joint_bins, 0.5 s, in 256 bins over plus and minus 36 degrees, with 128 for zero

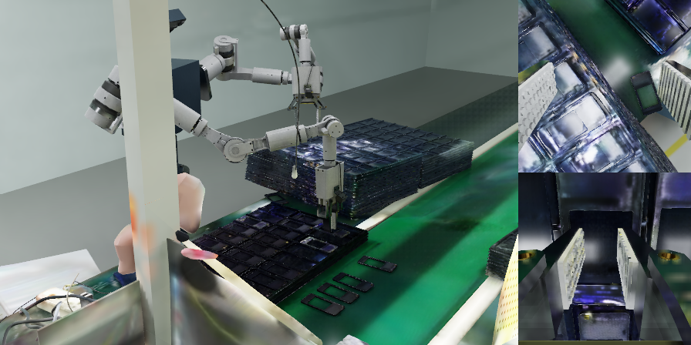R joints -27 98 87 -46 15 100 47, 577 -107 69, 6 -2 -100, -34 -94 0, 23. L joints 10 66 -60 -108 -87 110 -27, 413 199 301, 15 -30 -94, -90 -44 0, 67. Camera 936 -1739 849, -32 88 -34, 94 34 0

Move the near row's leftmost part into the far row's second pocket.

127 127 121 133 134 122 131 101 128 128 128 128 128 128 128 255
